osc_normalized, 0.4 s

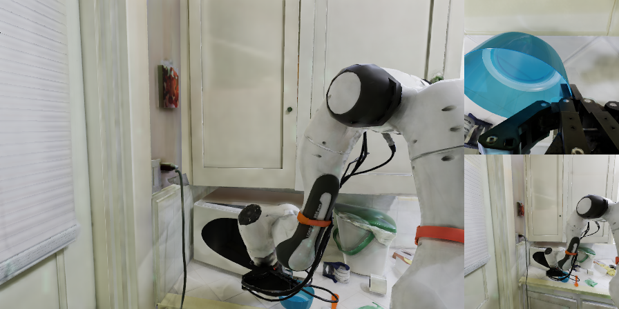R 518 -119 44, 16 -47 -87, 76 62 -20, 5. Camera -64 418 568, 85 -52 -11, -52 -85 1

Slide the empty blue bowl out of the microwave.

[-0.002, -0.011, -0.064, 0.000, 0.000, 0.000, 1.00]
